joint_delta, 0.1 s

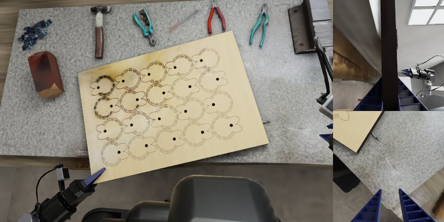R joints 73 -101 -99 -123 -120 80 -110, 280 -330 137, 20 23 -95, 76 -65 0, 31. L joints 44 34 27 -94 149 86 116, 157 327 12, 72 -69 0, 0 0 100, 18. Camera 151 6 863, 24 13 -96, 4 -99 -12

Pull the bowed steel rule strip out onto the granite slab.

R500500500500500500500499 L520508511470508484473482
